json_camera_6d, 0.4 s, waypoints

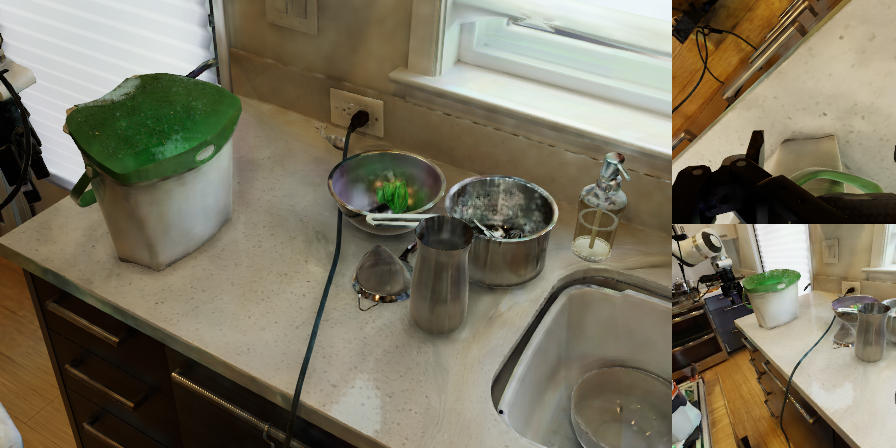R -464 -52 1266, 26 84 48, -17 -45 87, 83. Camera 836, 0 -80 -60
{"arm": {"position": [-0.464, -0.052, 1.266], "rotation": [-0.951, 0.308, -0.025, -0.170, -0.454, 0.874], "gripper": 0.083}}

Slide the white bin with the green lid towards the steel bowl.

{"arm": {"position": [-0.425, -0.116, 1.358], "rotation": [-0.773, 0.502, 0.388, 0.078, -0.531, 0.844], "gripper": 0.083}}
